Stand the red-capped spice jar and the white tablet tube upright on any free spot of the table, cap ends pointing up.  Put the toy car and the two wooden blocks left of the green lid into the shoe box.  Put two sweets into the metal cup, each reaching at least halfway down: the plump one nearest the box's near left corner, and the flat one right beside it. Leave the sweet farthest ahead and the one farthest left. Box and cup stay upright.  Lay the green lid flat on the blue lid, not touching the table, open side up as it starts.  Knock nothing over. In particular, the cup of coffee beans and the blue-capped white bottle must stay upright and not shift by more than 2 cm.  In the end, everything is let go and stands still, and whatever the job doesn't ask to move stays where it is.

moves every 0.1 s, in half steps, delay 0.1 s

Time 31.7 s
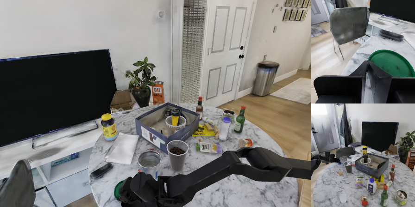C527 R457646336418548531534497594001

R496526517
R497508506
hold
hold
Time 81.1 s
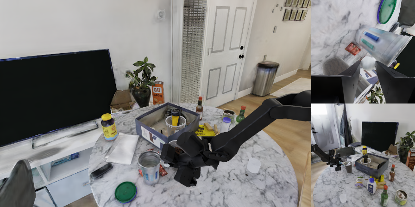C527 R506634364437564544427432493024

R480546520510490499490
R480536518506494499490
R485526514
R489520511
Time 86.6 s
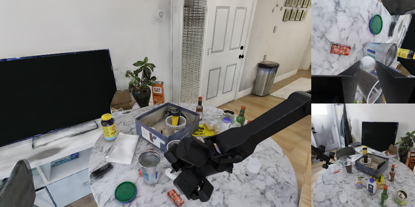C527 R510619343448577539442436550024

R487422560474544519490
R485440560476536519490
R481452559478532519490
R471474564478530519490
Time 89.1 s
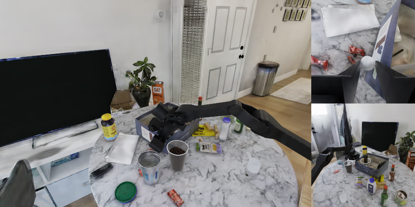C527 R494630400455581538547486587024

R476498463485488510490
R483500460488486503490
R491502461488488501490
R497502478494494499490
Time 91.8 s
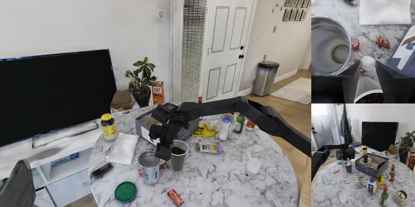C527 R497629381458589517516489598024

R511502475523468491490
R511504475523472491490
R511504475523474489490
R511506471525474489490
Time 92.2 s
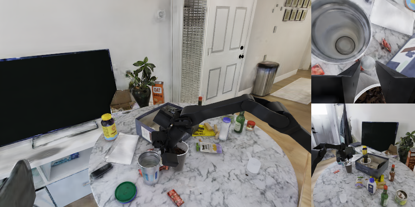C527 R499630376459589522493473596024

R513504470523474491490
R512506466523476493490
R514506466518480496490
R516506466516482498490
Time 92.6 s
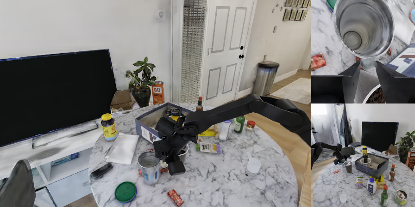C527 R502630369459587529475459588024

R514504468508488499490
R513502472
R506498483
R501500494
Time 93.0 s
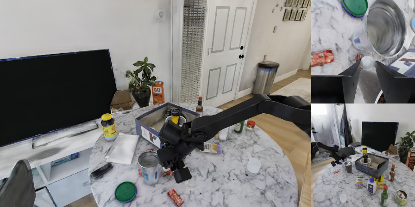C527 R504631363457585530469455584024

hold
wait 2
R511500491
R518502478
R527502473
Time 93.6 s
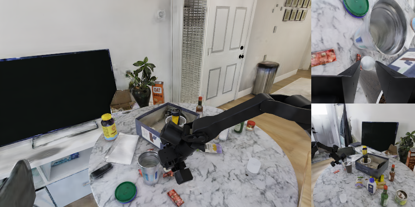C527 R505631362458585530469455584024

R529502471
R527500471
R527502469
R521502469
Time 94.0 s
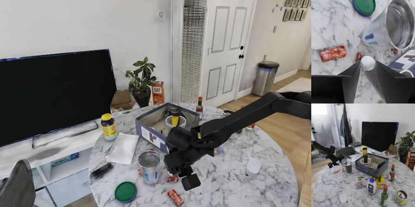C527 R511631356457585530469455584024

R517502470498500498490
R508500485
R504500496
hold
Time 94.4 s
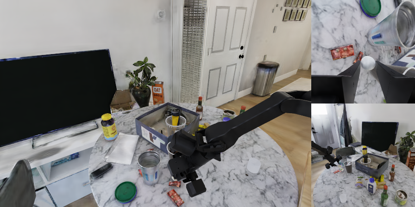C527 R513631351458586529469456584024

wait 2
R502492504
R505482509
R517464510498506500490
R527452509496512500490
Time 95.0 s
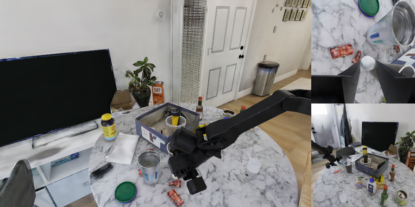C527 R514628352458586529469456585024

R555442508488526501490
R578440509484536504490
R583448537481542506490
R578460564479542506490
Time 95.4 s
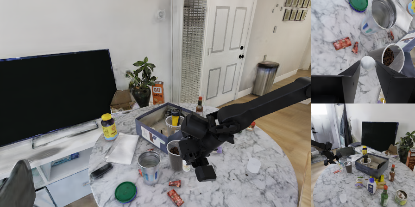C527 R525616355462588530487463592024

R569470591479540510490
R560478602481536512490
R542498604487538514490
R528510603491540513490
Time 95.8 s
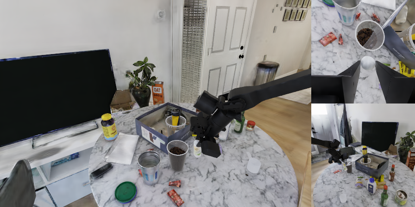C527 R539611376464589529519477595024

R504538584493544513490
R486558568492546515490
R482564536484540516490
R488556519476530519490
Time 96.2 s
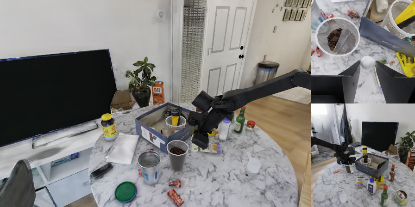C527 R539619389465587534546484588024

R497554508478518515490
R498558500485510510490
R502546500494504503490
R502534498
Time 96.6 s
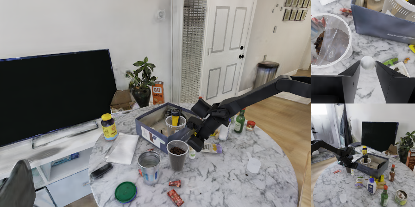C527 R538631391461588527557499582024

R502516500
R500508498
hold
hold
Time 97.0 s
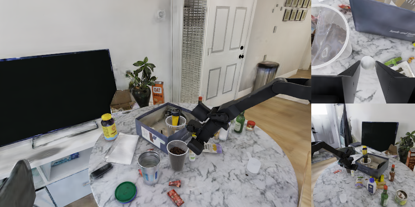C527 R538633391461588527557499582024

hold
hold
R502500500498500500526
R500500500498500500526
R500500502500500500523
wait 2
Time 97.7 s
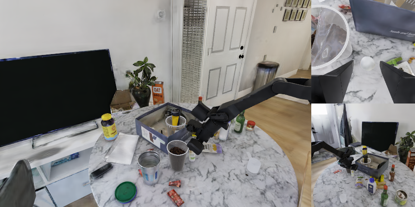C527 R538633391461588527557500582049

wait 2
R504482496500498500500
R505464491502496498500
R506452483509484491500
R505448475515474486500
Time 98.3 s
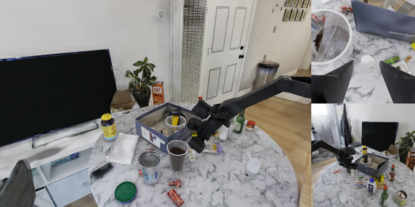C527 R539627389462589527554497584049

R499464470518462482500
R494480468520458480500
R490492465522450477500
R490494463521446475500
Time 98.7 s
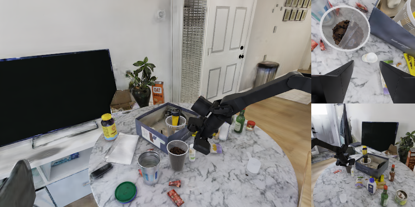C527 R539622383466590528530482594049

R485492459523442475500
R483490458523440475500
R481490456522440477500
R481490454520440478500
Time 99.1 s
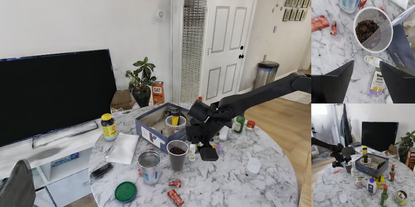C527 R536621375469591529486466593049

R480494452522438477500
R478496452522438477500
R476506452521438475500
R474512453521438475500
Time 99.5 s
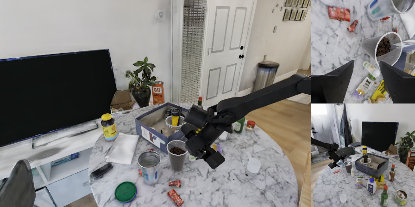C527 R531620365471591529444459572049

R474520451521436475500
R474524453523436475500
R476526452525436475500
R477526454525436475500
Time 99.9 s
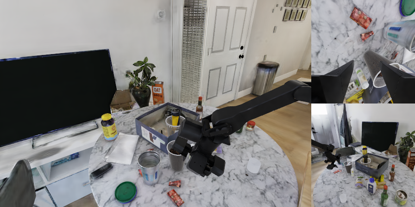C527 R527625355474591531413464533049

R476522452525436475500
R478518452525436473500
R481514454525436475500
R483514454525436475500
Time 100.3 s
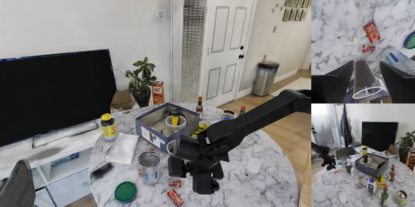C527 R522629346475590535403479486049

R484520462524444477500
R482520466520454480500
R485526478513470486500
R488528487507482493500
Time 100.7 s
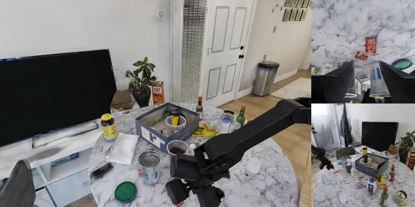C527 R519633338475589538414497449049

R496520496504492498500
R498506498
hold
hold
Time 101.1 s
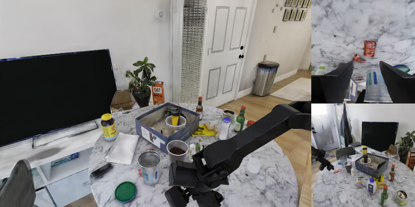C527 R519636337474588539417500445049

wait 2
R494514501
R488526503500498500500
R483548506502496502500
R479562506502494502500
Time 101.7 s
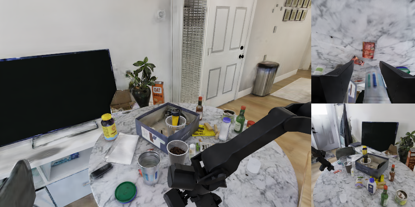C527 R517640337474588539417500444049

R486562504
R494550503
R498536502
R500528502
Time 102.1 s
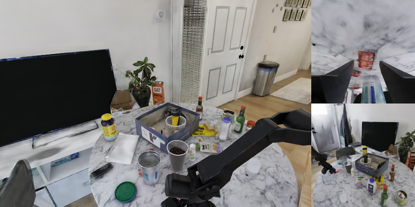C527 R514651338472588539418500442049

R502514502500500500460
R502504500500500500460
R500502500500500500467
R502502500500500498472
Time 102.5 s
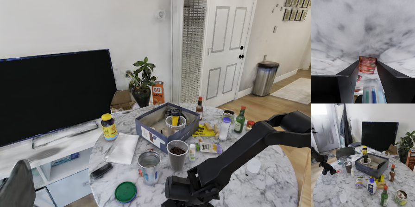C527 R515653338472588539418500442029

R502502500500500500472
R502502500500500500472
hold
hold
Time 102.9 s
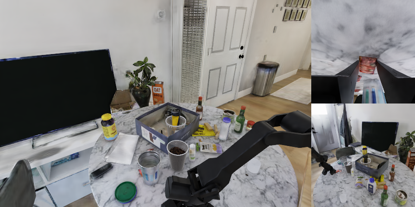C527 R515653338472588539418500442028

hold
hold
R500482498498502500490
R500464496498506502490
R498440496495516509490
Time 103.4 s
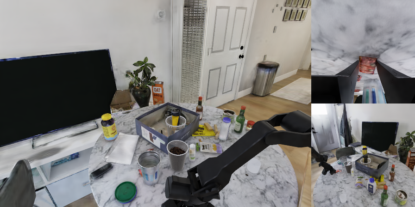C527 R515652338473588539418500443028

R498426498491526513490
R496412504484542520490
R493404507479554527490
R487406514473560529490
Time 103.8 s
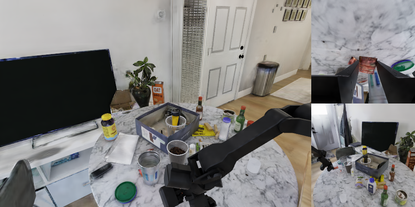C527 R514637338472588538408488462028

R484414518469560532490
R477424525465558532490
R469430530463554532490
R460436537462550535490
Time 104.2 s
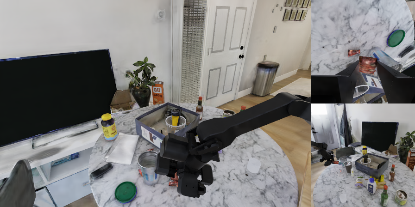C527 R510621342468590531407465507028

R452440542462548535490
R444446543462548537490
R441454543462550537490
R442466539462552535490
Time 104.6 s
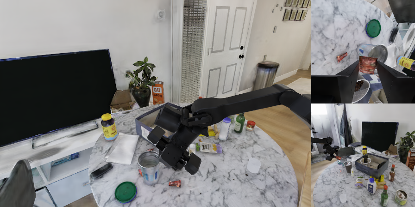C527 R500609350456587520427452548028

R444476535463552532490
R447486532463552530490
R451494530461552529490
R463508530458554523490
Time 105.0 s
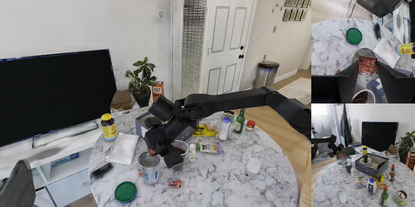C527 R489606356445582517461457581028

R471514531458554517490
R483528530457552511490
R489538529457550509490
R493558525462544506490
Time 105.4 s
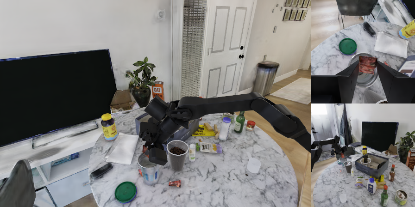C527 R484611362442580515499481598028

R490572521468538504490
R491572509480524500490
R490562501488514501490
R492542499496504500490
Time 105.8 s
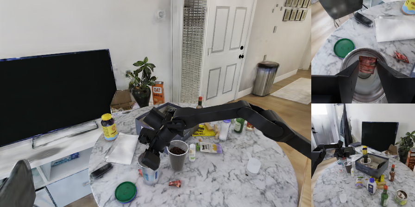C527 R483625366444582512522500598028

R492528499
R496512498
hold
R500496502
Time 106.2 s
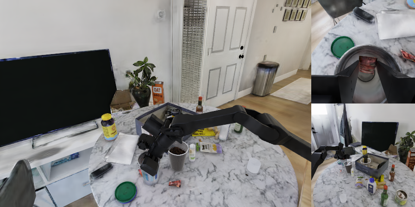C527 R482630365445582512523502597028

R500496502
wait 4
R500498500500500500514
R500500502500502500510
R500500500500500500509
hold
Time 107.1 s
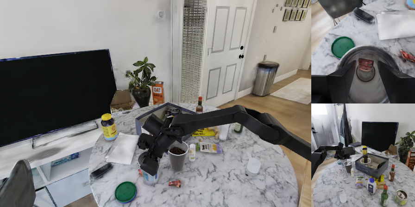C527 R482630365444582512523502597038

hold
hold
hold
hold
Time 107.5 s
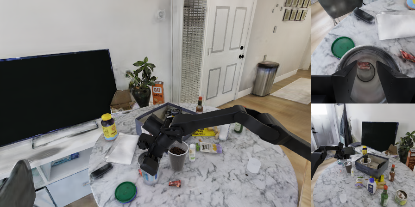C527 R482630365444582512523502597036

R504484500
R508470499
R522456497500502502500
R532450496500502504500
R537466492503500506500
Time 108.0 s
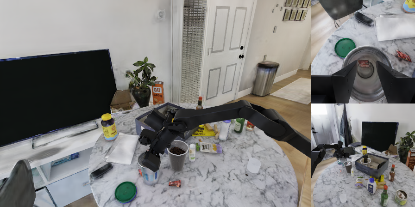C527 R485623365444582512523502597036

R541484491503500508500
R541498489503502508500
R539500489503502508500
R539500489503502508500
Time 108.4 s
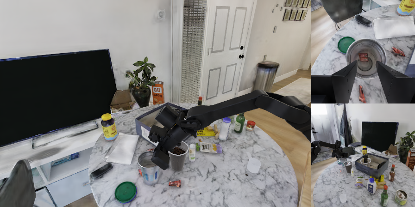C527 R493619363439578515524501597036

R539496489503502508500
R545496485503502510500
R549492484504502514500
R550512480504500516500
